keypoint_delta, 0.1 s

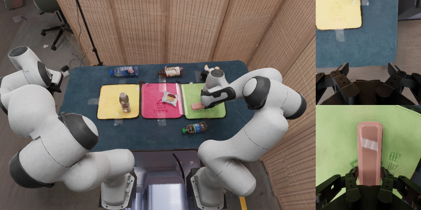R 320 1144 674, 0 100 0, 29 0 -96, 48. L -523 849 532, -1 100 -1, -2 -1 -100, 85. Camera 1161, 0 86 50, 100 0 0

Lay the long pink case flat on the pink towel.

R501487497511500462488499539 L500500500
